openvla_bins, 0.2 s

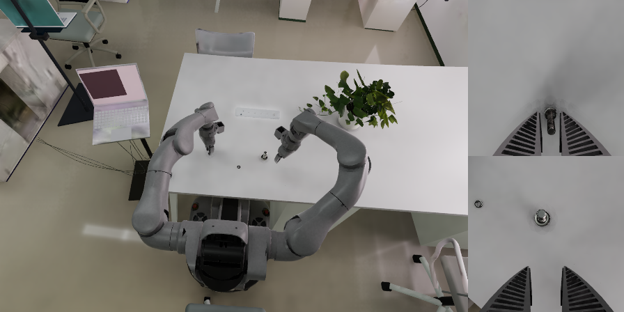R 247 15 1355, -10 41 91, 81 -49 31, 43. L -143 -30 1475, -3 52 86, 53 74 -43, 26. Camera 1293, 3 -51 -86

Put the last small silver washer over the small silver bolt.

128 128 128 128 128 128 92 128 121 117 128 128 128 56
